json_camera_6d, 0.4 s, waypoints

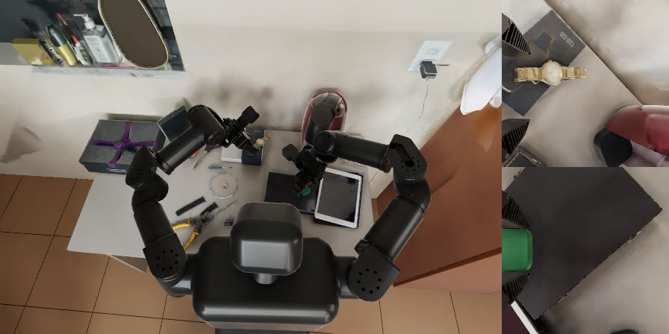R 215 92 1203, 3 48 88, 78 -56 28, 46. L 10 -100 1245, 47 13 88, 56 72 -40, 70. Camera 1174, -2 -48 -88
{"right": {"position": [0.215, 0.092, 1.203], "rotation": [-0.624, -0.676, 0.391, 0.781, -0.558, 0.279], "gripper": 0.046}, "left": {"position": [0.010, -0.100, 1.245], "rotation": [0.687, -0.677, -0.265, 0.558, 0.725, -0.404], "gripper": 0.070}}

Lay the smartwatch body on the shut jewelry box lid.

{"right": {"position": [0.214, 0.097, 1.213], "rotation": [-0.622, -0.679, 0.391, 0.783, -0.556, 0.280], "gripper": 0.035}, "left": {"position": [0.016, -0.112, 1.260], "rotation": [0.690, -0.694, -0.206, 0.587, 0.703, -0.402], "gripper": 0.070}}
